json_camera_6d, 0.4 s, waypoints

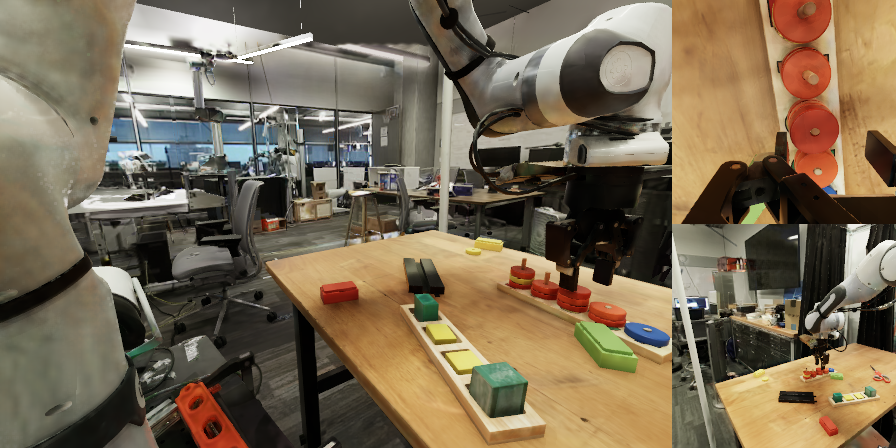R 368 85 407, 4 97 22, 98 -8 20, 56. Camera 237, -3 -98 -21
{"arm": {"position": [0.368, 0.085, 0.407], "rotation": [-0.210, -0.210, 0.955, 0.977, -0.083, 0.197], "gripper": 0.056}}

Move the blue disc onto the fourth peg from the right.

{"arm": {"position": [0.384, 0.102, 0.344], "rotation": [-0.318, -0.195, 0.928, 0.948, -0.090, 0.306], "gripper": 0.057}}
